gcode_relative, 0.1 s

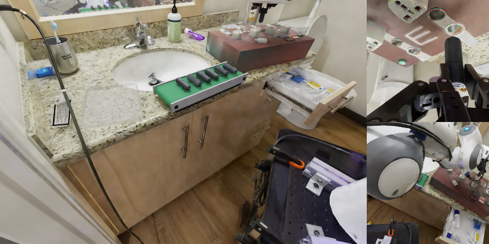R 665 405 173, 64 -1 -77, -8 99 -8, 21. Camera -309 314 354, 65 30 -70, 45 -89 4

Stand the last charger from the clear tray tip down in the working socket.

G91 G1 X0.9 Y0.2 Z-2.7 A0.8 B-0.6 C-0.6 S0.2
